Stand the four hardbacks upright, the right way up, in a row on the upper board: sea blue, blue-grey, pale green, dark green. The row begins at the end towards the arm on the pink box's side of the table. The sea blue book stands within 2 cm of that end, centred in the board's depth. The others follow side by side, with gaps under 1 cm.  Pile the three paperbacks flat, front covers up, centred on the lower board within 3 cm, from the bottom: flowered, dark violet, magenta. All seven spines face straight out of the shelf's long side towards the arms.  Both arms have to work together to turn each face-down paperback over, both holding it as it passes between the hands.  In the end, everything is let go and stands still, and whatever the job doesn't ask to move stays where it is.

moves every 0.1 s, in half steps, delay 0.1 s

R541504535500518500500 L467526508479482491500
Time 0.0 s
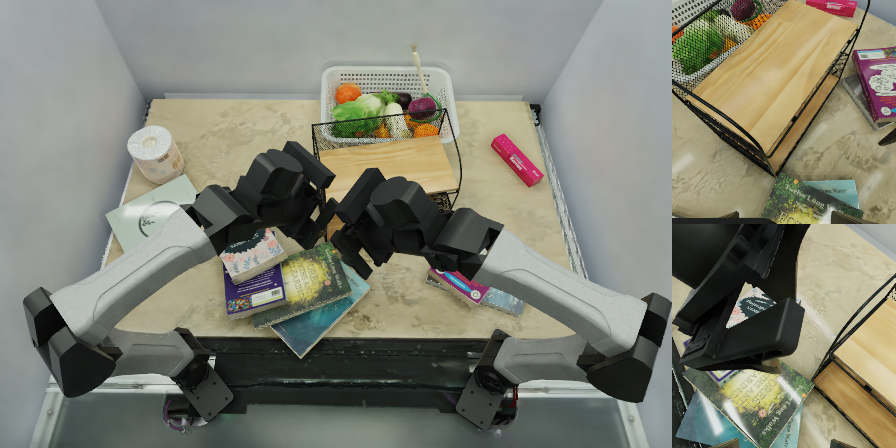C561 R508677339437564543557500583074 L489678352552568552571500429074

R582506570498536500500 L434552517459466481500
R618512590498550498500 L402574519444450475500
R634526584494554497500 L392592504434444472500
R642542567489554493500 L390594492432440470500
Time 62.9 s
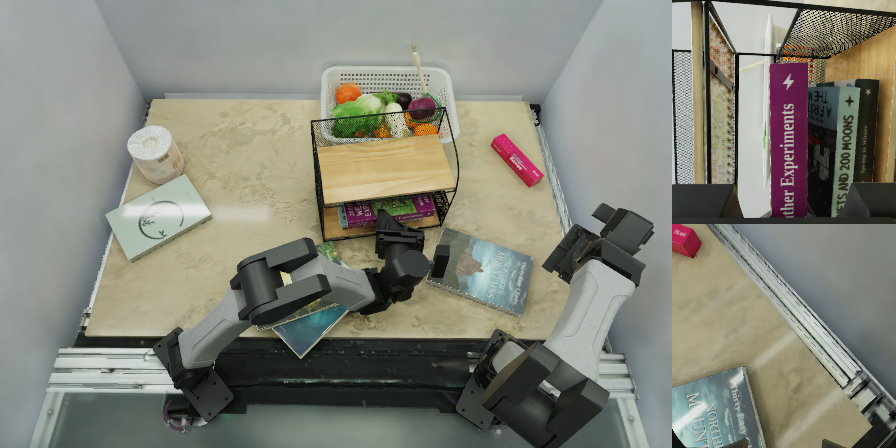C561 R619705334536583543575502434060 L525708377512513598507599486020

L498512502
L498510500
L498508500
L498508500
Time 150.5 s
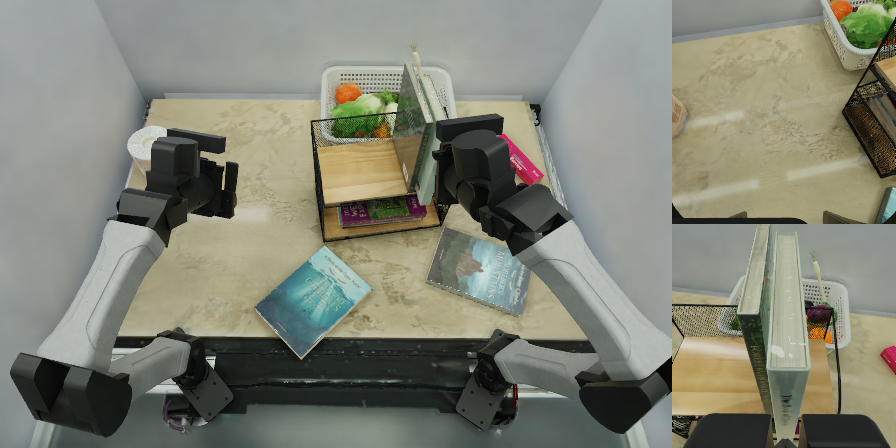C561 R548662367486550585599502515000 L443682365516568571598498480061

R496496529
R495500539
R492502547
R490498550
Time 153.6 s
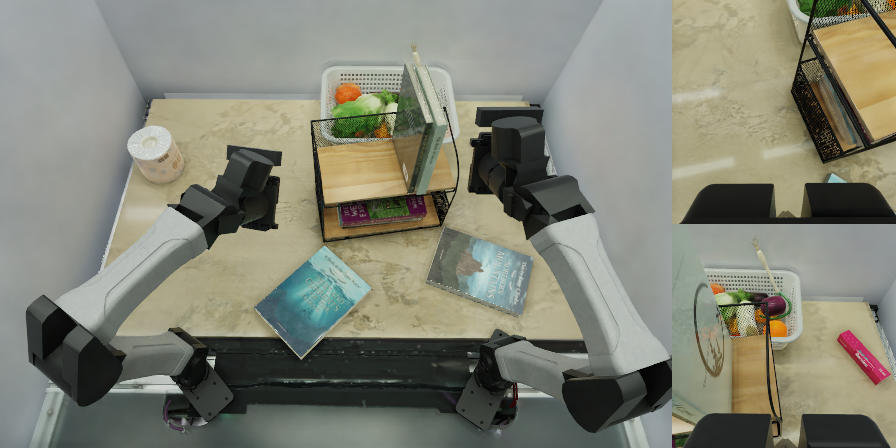C561 R573664370506556582600499493000 L474693358523577560597486481000

R632510441492536501500 L632526477491468475500
R624512426490538503500 L629516482495468474500
R616512417490538503500 L629510484499468474500
R605512404491540505500 L629510484501470474500
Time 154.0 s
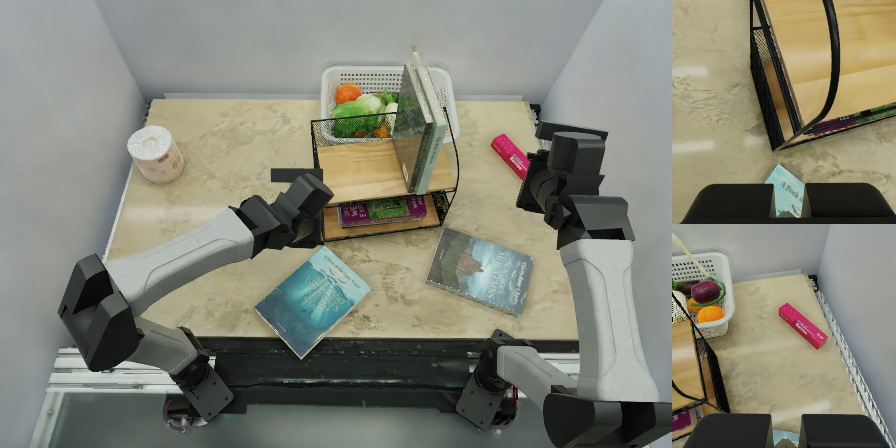C561 R596667357526562574595499468000 L494701352523579558597478491000

R596514395491542507500 L631512481500470472500
R577516389493542509500 L636516479500472472500
R562518389495542509500 L640520476500472470500
R541514410497532508500 L646522475502472469500
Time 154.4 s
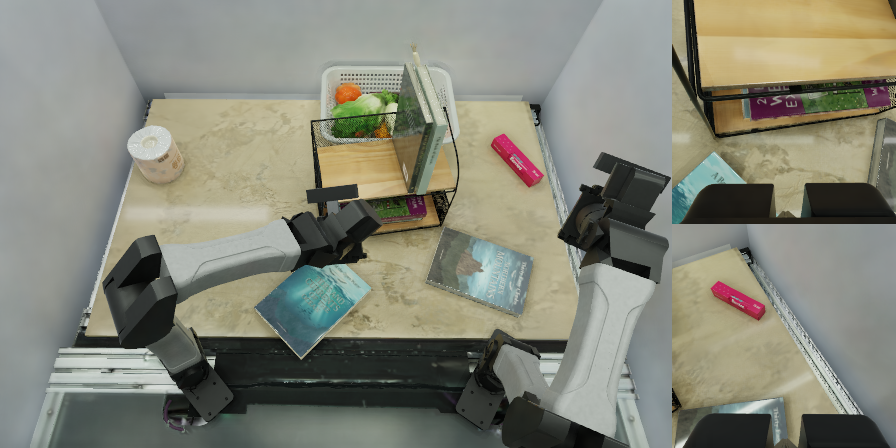C561 R610670340540568562584500446000 L513706347525577559595469499000

R525510430499524506500 L646526473504472469500
R510504466501510504500 L646528471504472467500
R502502486 L643532470504472465500
L639536468506472465500
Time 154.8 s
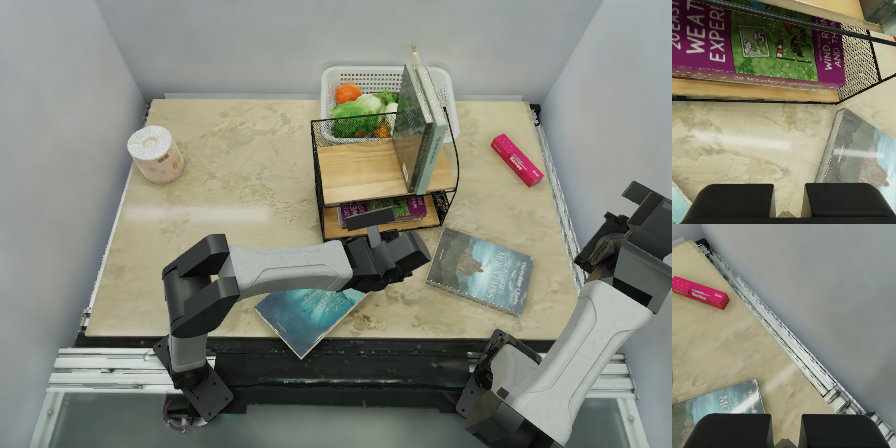C561 R614672329546570555576501435000 L537714341529572563590458507000

L635538467506472465500
L621538468506474467500
R502500498 L611536472506476467500
R502500498 L573518487503482475500
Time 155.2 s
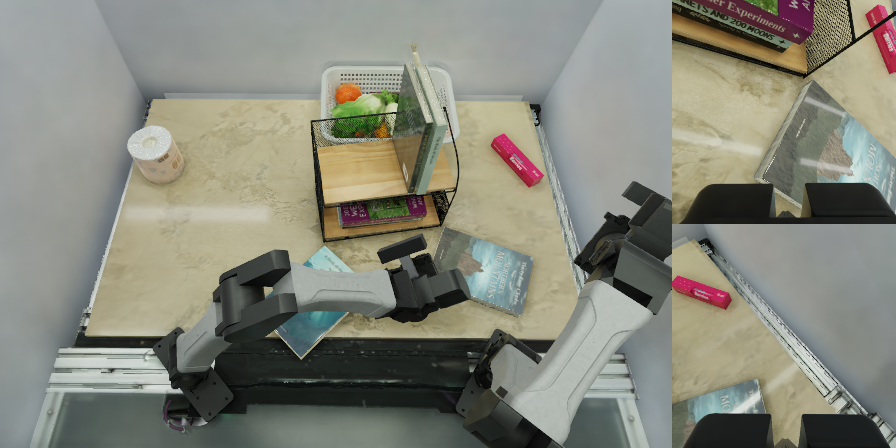C561 R614672329546570555576502435000 L560724334533565568581443514000

L538502497502486484500
L519488504500490488500
L519484506503492490500
L516488502501496492500
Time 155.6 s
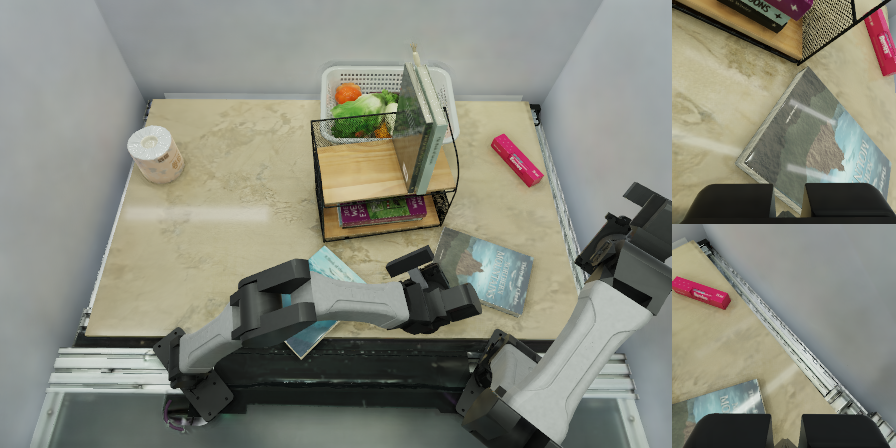C561 R615672328546570555576502435000 L563725334533563570578440517000

L516490500501496494500
L512496498
L506502497
L499508496
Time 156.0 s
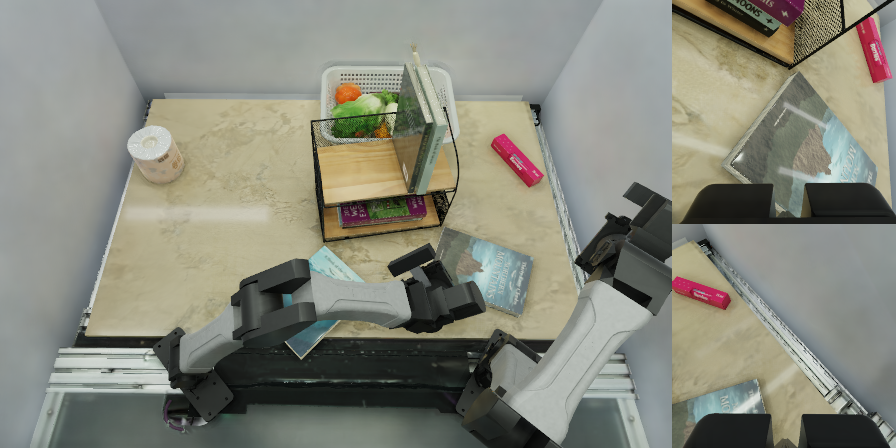C561 R615672328546570555576502435000 L565723335534561571575437519000

L499508494
L499504496
hold
hold
